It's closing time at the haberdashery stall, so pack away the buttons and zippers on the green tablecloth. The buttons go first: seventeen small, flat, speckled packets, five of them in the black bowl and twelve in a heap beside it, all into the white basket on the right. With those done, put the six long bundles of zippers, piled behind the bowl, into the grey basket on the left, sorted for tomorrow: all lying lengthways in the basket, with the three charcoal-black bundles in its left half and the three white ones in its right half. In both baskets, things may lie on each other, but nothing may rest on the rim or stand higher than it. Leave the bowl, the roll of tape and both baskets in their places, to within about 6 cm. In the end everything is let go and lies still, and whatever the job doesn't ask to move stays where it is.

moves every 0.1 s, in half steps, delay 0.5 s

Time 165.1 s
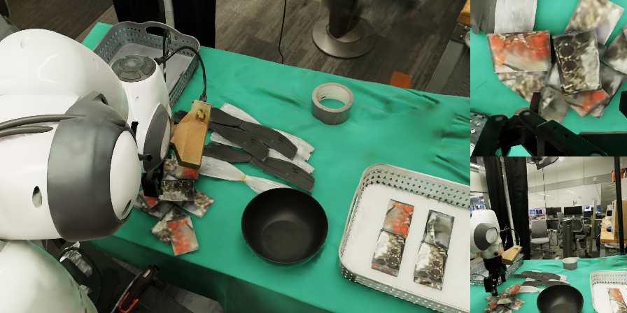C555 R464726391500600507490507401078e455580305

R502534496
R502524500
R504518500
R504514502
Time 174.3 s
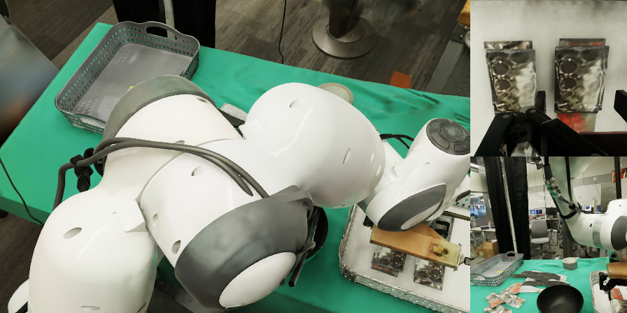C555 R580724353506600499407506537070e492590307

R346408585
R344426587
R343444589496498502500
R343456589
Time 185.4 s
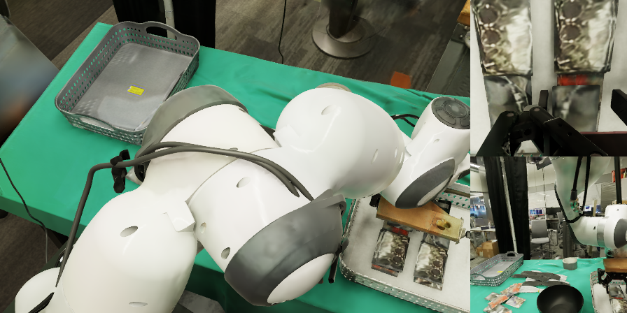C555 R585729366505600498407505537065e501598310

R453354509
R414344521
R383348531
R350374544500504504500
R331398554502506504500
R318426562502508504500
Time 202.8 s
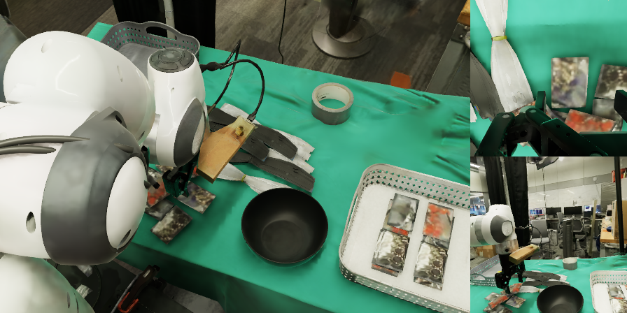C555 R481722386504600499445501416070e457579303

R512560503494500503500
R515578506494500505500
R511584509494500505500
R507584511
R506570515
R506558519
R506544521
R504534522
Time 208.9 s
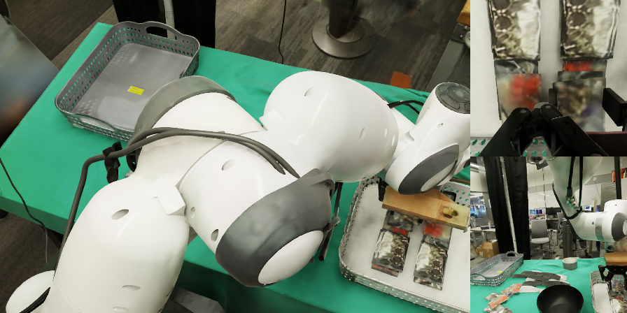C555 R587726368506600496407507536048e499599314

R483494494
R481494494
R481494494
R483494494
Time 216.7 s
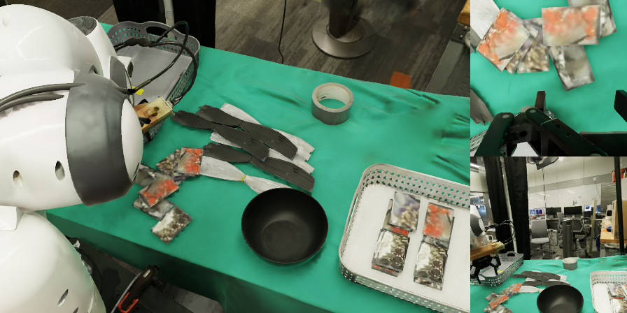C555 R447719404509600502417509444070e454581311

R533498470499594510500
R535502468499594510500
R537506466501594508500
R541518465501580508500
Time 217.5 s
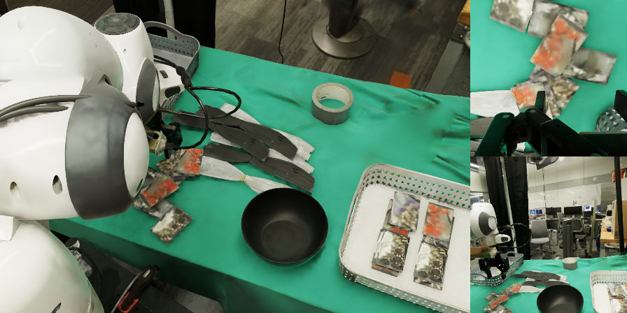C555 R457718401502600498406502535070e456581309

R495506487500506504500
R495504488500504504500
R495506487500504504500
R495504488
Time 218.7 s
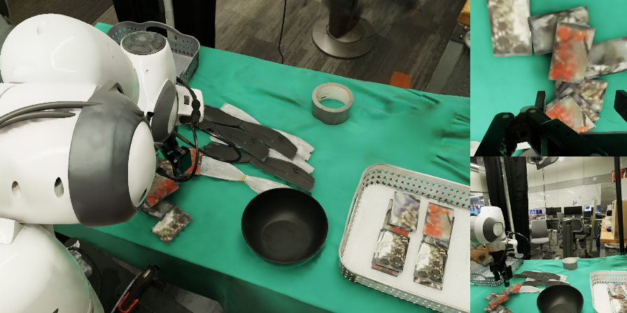C555 R463723397498600499425499566070e457581309

hold
hold
R491508493498506496500
R484518486497514492500
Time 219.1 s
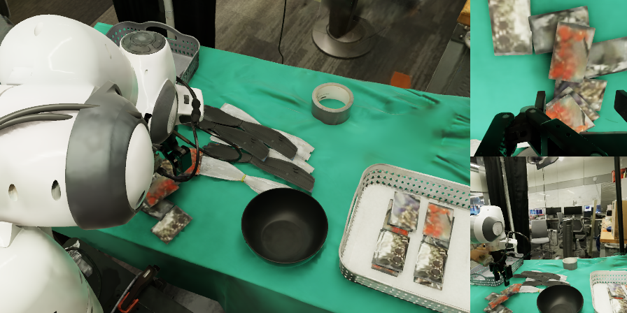C555 R463722397498600499424499565070e457581308

R475528476499522486500
R469534473498528480500
R465540474498528480500
R465542478498528482500
R479548488501520488500
R492554497501512492500
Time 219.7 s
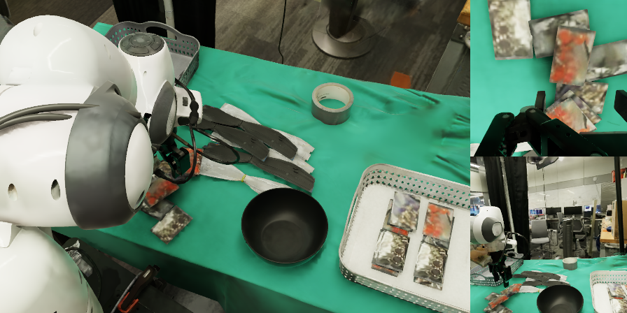C555 R462723395499600499426500567070e457581308

R500558504502506496500
R505558508
R505552508
R503546508
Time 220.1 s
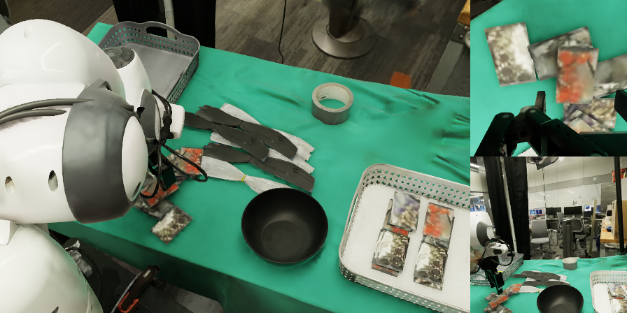C555 R458727390507600497435507576070e456581309

R501538510
R499532512
R499526512
R500524514
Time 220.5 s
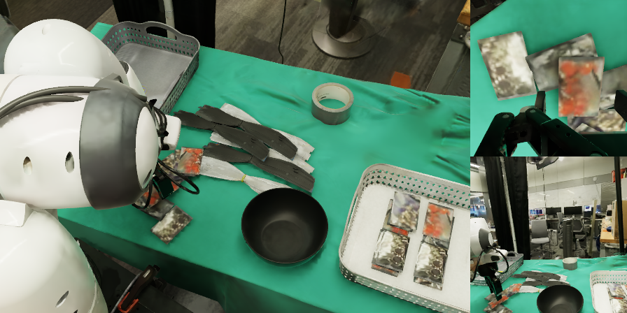C555 R458733389509600497438508578070e458582313

R500520514
R502518516
R502516516
R502514516
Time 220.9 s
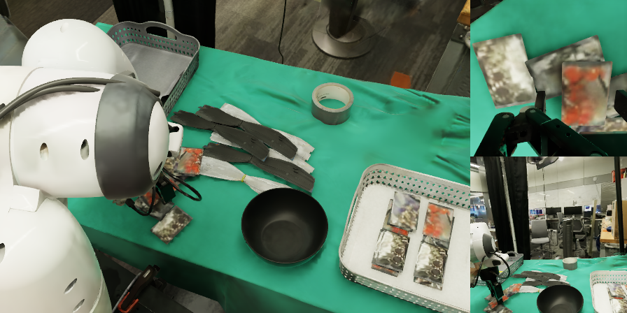C555 R458737388508600497438508578070e459584316

R500514516
R500514516
R500514514
R499512510
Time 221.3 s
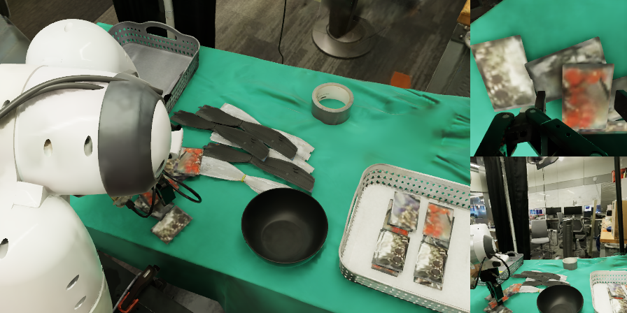C555 R458738388508600497438508578070e460584317

R501506506500502498462
R500502502500502500462
R500498500500500500464
R502496498500500500473
R503498492498500500481
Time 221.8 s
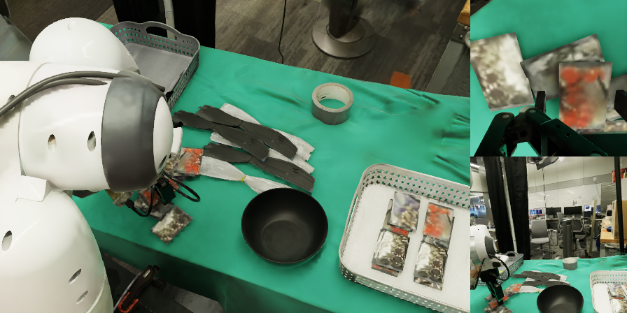C555 R458739389510600497438508578070e460585319

R503500490498500500485
R503500490498500500485
R503500490498500500485
R503500490
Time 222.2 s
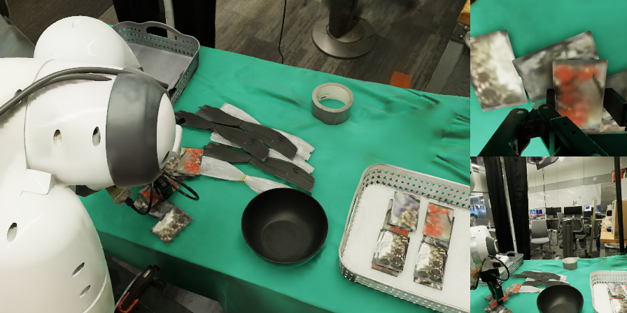C555 R458740391510600498439508579049e460586321

R503500490
R505474489
R505450489
R532418480
R557392472498496500490
R598380453498486500490
R626378436498478500490
R647390422498470502490
R656402417498466504490
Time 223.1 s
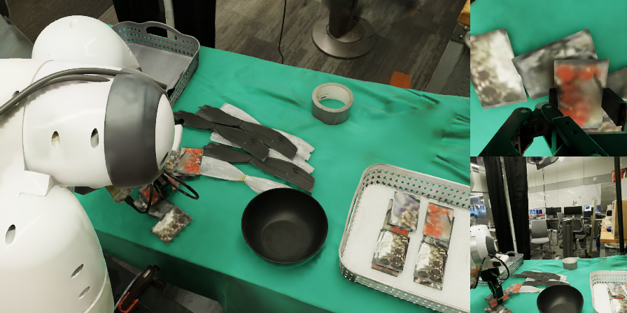C555 R458739392509600497439508579047e460585319

R658416415499460506490
R656426417499458506490
R654436421499456506490
R653442425499456508490
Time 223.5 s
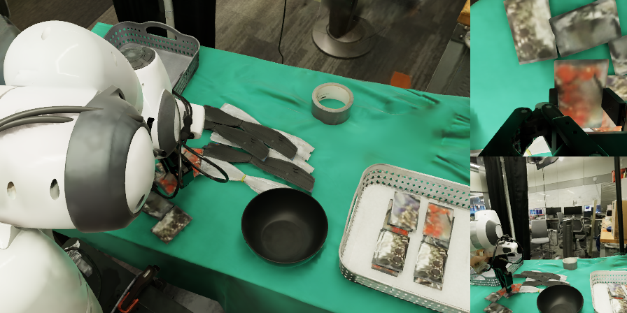C555 R472724390509600497435508576046e457580306

R654448431497458508490
R656450439497460508490
R659456443499466508490
R661466447499470508490
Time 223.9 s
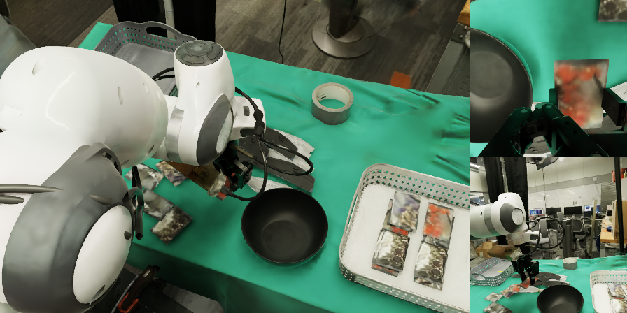C555 R499713379509600498423509563046e456577294

R666478450499478508490
R668488454499486508490
R670500456499490508490
R672510457501494508490
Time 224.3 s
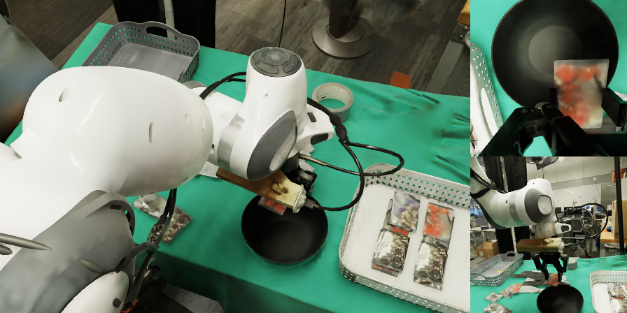C555 R525705368509600498412509547046e459577290

R675524461501494508490
R677536463501494508490
R664554470501494506490
R652568478503494506490
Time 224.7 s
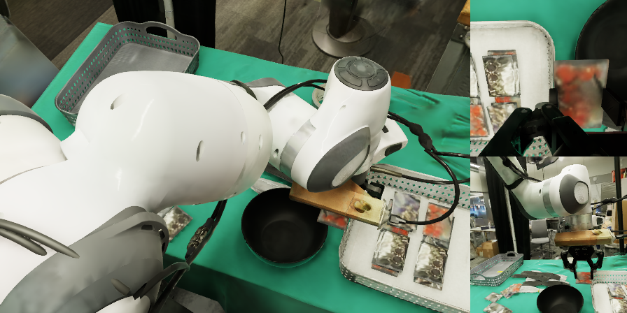C555 R550701358508600497408509539046e466578293

R624584491503494506490
R602592499505496506490
R571590508507496505490
R548584515506496503490
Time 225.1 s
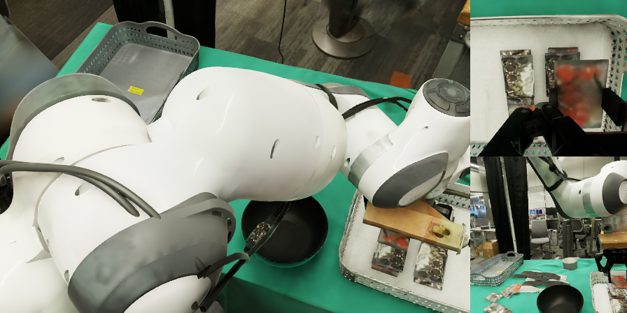C555 R576704348508600496408509539046e479583300

R528566519508496503490
R518550522508496501490
R504526518510496501518
R491510511510496501518
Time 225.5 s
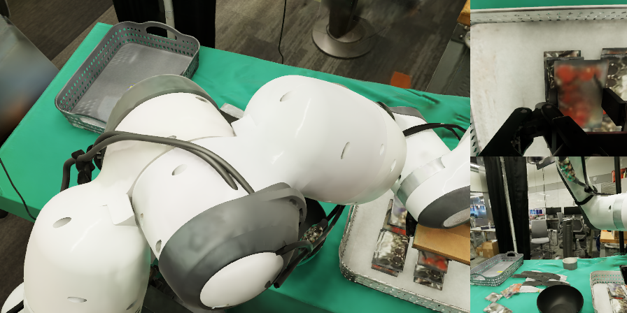C555 R594715343506600494408508538046e493592308

R489500511510496501518
R489496511510496501511
R489496509510496503500
R487496509510496503500
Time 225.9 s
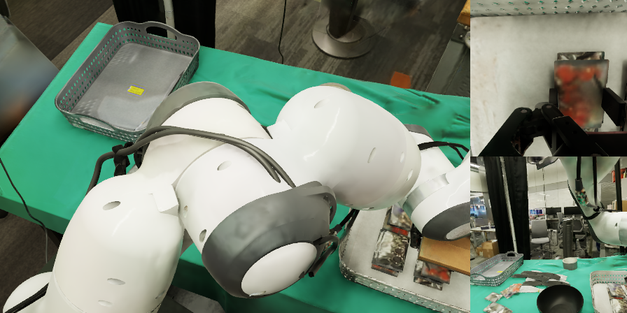C555 R598726343506600493408508538046e500598312

R487496509510496503500
R489496507508498501500
R490494503506498501500
R492494503
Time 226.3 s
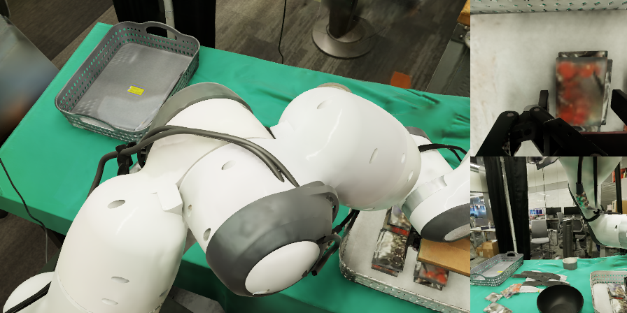C555 R598727343506600493408508538065e500598313

R494494501
R496496500
hold
hold
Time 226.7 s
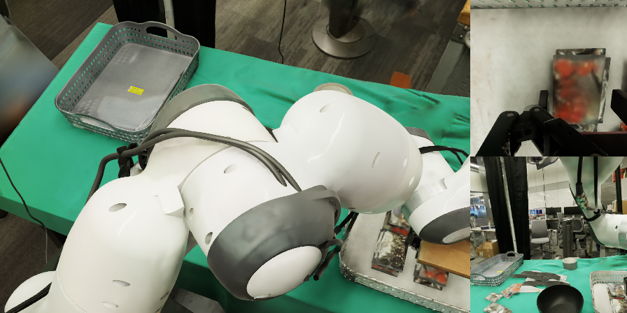C555 R598727344505600496407506537065e501598312

hold
hold
hold
hold
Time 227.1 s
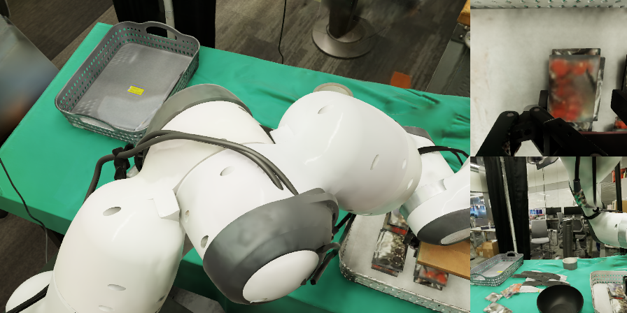C555 R596726344505600498407505536065e500597311

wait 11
R498470502500500500506
R494438505500500500506
R463402516498500500505
R432376525
R385376536
R349390540
R321416541
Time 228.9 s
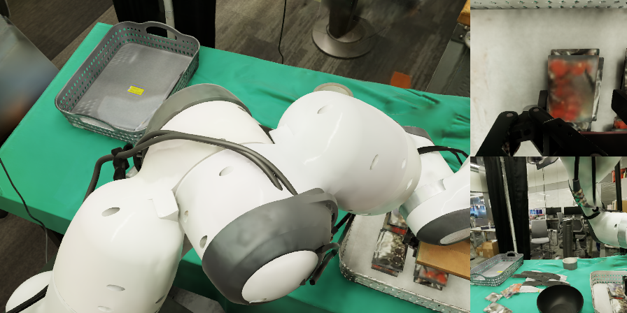C555 R596726344505600498407505536068e499596310

R307438541
R303456539
R305468537
R309478535
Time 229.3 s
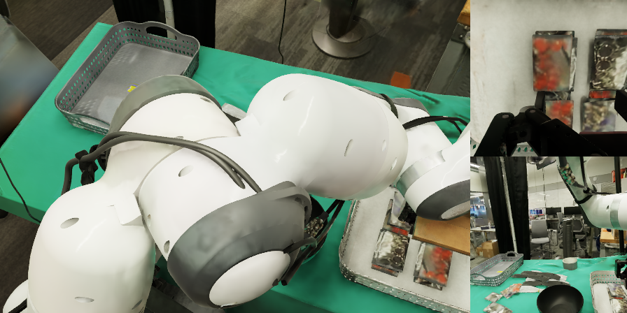C555 R590711351505600500407505536071e491590307

R315482536
R319488536496494496500
R325492537497484494500
R329498538497466494500
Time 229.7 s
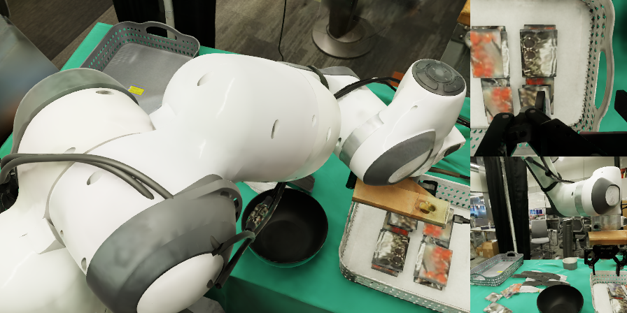C555 R565703362504600500407504536071e476582302

R331502540497454494500
R334508544498440496500
R336512546498428496500
R340516547498420496500
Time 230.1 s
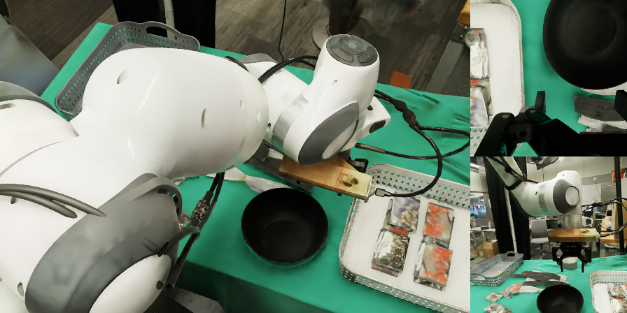C555 R537702372502600499406503533071e465579296

R340518549498416498500
R343522551496414498500
R343528555496414498500
R343536559496420500500
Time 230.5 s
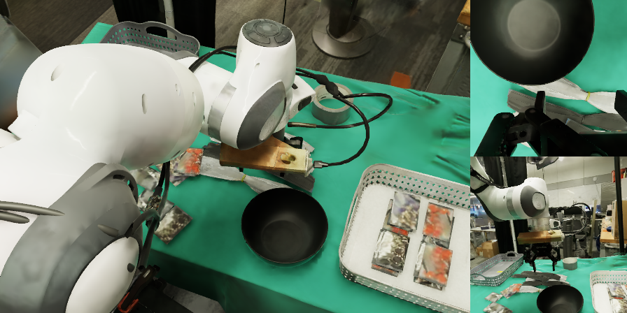C555 R510704381503600498401503510071e458577294

R346544563496424500500
R356548566496434498500
R367550569496442498500
R384552565498460498500
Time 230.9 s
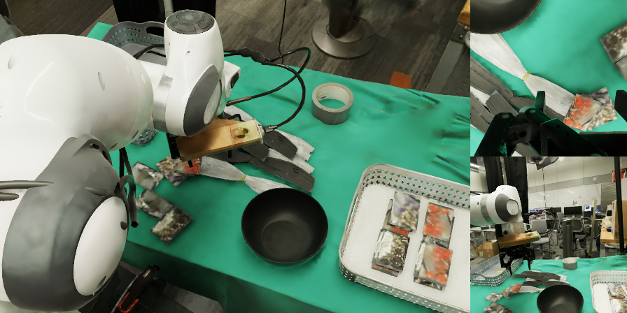C555 R485707390504600498405504468071e455578295

R396554563498476498500
R421558553498488498500
R439562547
R465544534
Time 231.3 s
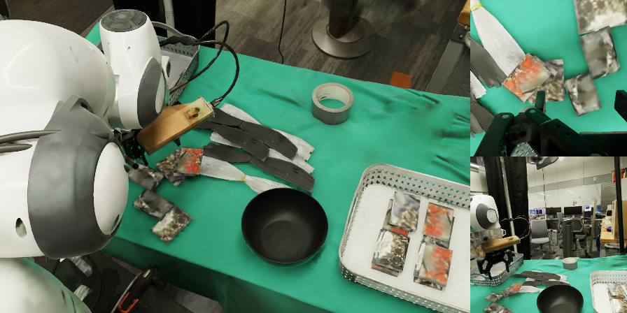C555 R460713397504600499423503436071e453579302

R485526526
R496510521
R502498516
R503496514501502494500
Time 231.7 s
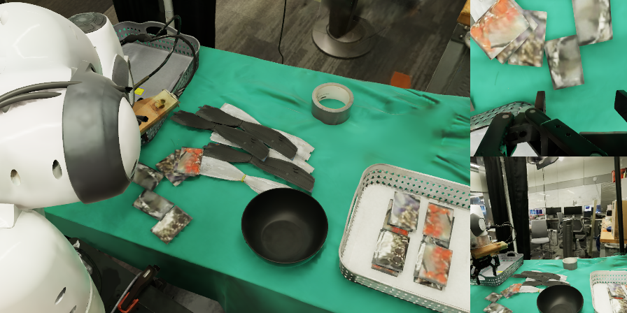C555 R444721404504600499433502426071e454582313

R503496512501500494500
R503498508
hold
hold
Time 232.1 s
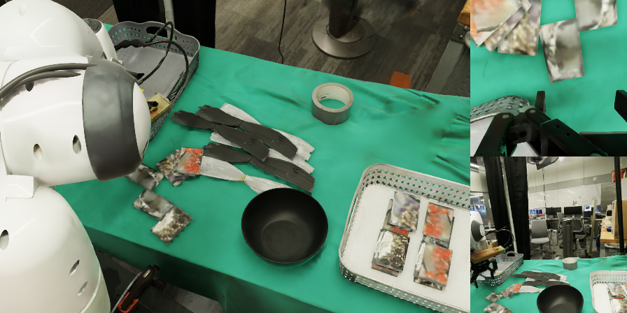C555 R440726406503600498433500426071e455585319

hold
hold
hold
hold
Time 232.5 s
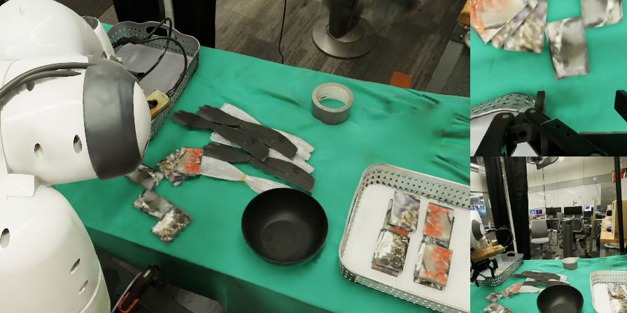C555 R441725408505600499433503426071e455585319

hold
hold
R511516487502488500496
R522532476502474500500
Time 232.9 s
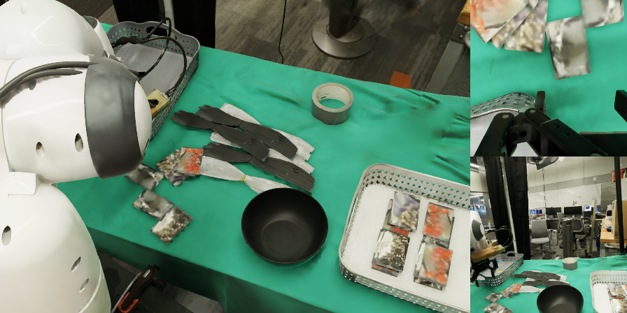C555 R441725408505600499433503426071e455585320

R527554469502468500500
R533568466504466502500
R527572475504476504500
R520568484504484504500
